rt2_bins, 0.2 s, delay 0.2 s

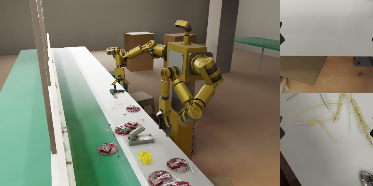R 384 -324 103, 0 22 -98, 89 -45 -10, 91. L 349 485 114, -1 2 -100, -1 -100 -2, 91. Camera 946 1673 856, -33 -88 -34, -94 35 0

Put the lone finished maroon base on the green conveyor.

0 122 149 123 136 122 174 1 128 128 128 128 128 128 0
